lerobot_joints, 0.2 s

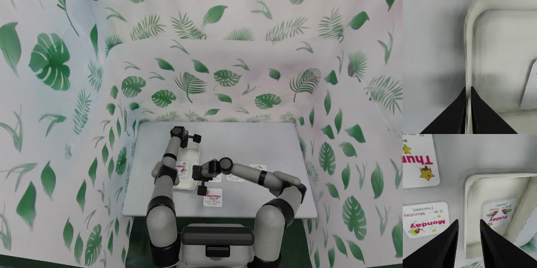R joints -45 31 -68 -109 -54 -19 -63, 371 70 91, 14 27 -95, 1 96 28, 29. L joints -45 1 -17 -36 -62 3 -78, 590 166 30, -5 0 -100, -100 7 5, 5. Camera -107 26 1242, 54 2 -84, 1 -100 -2
{"right_j1.pos": -44.5, "right_j2.pos": 31.2, "right_j3.pos": -67.8, "right_j4.pos": -109.2, "right_j5.pos": -53.6, "right_j6.pos": -19.4, "right_j7.pos": -63.2, "right_grip.pos": 33, "left_j1.pos": -44.9, "left_j2.pos": 0.9, "left_j3.pos": -16.8, "left_j4.pos": -35.8, "left_j5.pos": -62.5, "left_j6.pos": 3.1, "left_j7.pos": -78.0, "left_grip.pos": 6}

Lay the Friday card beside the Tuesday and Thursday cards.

{"right_j1.pos": -46.3, "right_j2.pos": 21.6, "right_j3.pos": -65.4, "right_j4.pos": -98.0, "right_j5.pos": -50.0, "right_j6.pos": -26.1, "right_j7.pos": -68.3, "right_grip.pos": 32, "left_j1.pos": -45.0, "left_j2.pos": 1.2, "left_j3.pos": -17.0, "left_j4.pos": -35.5, "left_j5.pos": -61.9, "left_j6.pos": 3.0, "left_j7.pos": -77.8, "left_grip.pos": 0}
